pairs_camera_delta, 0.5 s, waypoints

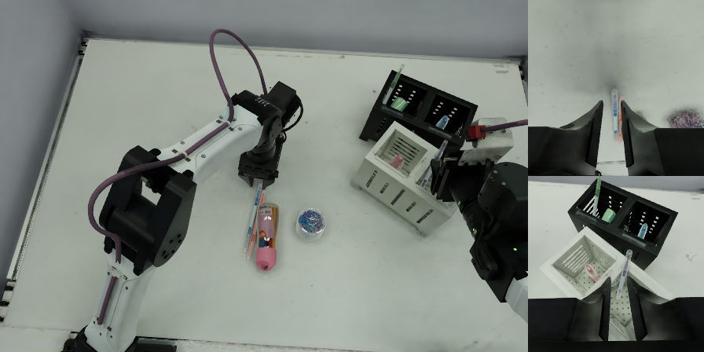R 324 -26 753, -4 -69 72, 100 -5 0, 22. L -12 10 889, 3 30 95, 98 19 -9, 22. Camera 845, 1 -41 -91

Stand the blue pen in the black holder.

R: position x=+0 y=+0 z=+0 grip=+1 | L: position x=+2 y=+3 z=+11 rotation rx=-0.3 ry=-0.4 rz=+0.2 grip=-1
